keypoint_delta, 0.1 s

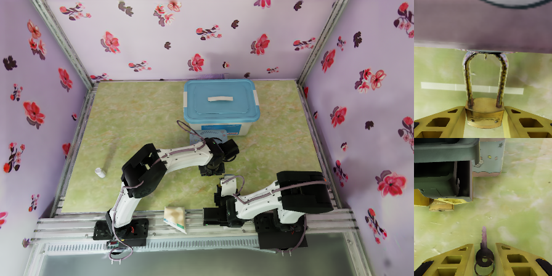R 86 897 304, -6 54 84, 100 1 7, 14. L 29 909 370, -1 99 15, 100 0 9, 28. Camera 935, 1 86 51, 100 -2 0

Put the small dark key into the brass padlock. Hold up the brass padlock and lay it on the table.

R471481495521500502492500499 L499486510474503469530503475
